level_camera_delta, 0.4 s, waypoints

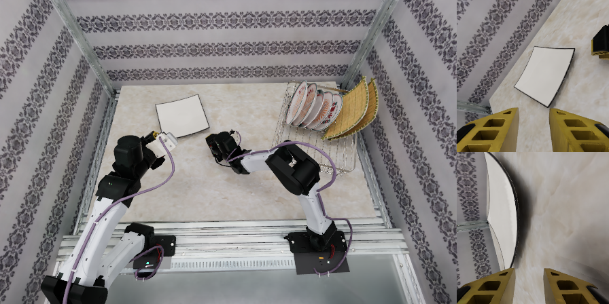R -89 906 565, -54 49 68, 33 87 -36, 22. L -232 695 444, 21 43 88, 60 65 -46, 23. Camera 952, -1 87 49, 100 1 0

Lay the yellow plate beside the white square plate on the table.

R656383489513520459501 L500500500500500500501
